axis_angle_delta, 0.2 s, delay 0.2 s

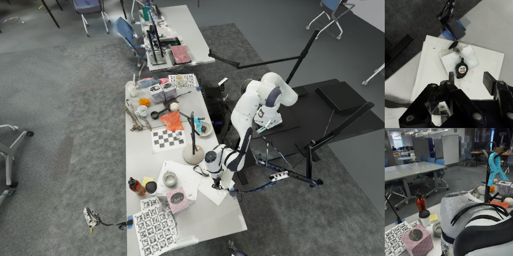R 537 395 101, -21 20 -96, 69 72 0, 52. Camera 811 676 1298, -15 -53 -83, -96 28 0

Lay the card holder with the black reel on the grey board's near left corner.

position: 0.0 -0.3 -0.1; rotation: -0.53 -0.15 0.84 1.6; gripper: 5.3
